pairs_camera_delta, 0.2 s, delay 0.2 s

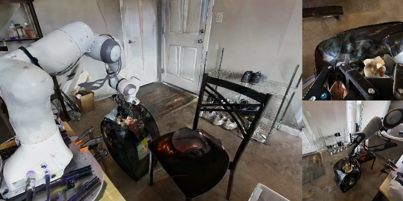R -244 142 1185, -41 87 26, -53 -47 71, 71. Camera 483, -2 -89 -46

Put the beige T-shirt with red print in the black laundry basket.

position x=+7 y=-39 z=-11 rotation rx=+1.3 ry=+1.7 rz=-3.2 grip=-1
